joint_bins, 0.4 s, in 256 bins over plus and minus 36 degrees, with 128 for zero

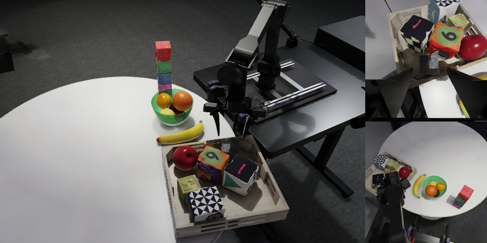R joints 30 104 77 -29 -13 -20, 380 263 89, 35 47 -81, 80 -60 0, 72. Camera 822 775 741, -35 -65 -67, -88 47 0

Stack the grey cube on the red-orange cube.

129 140 129 140 126 128 227
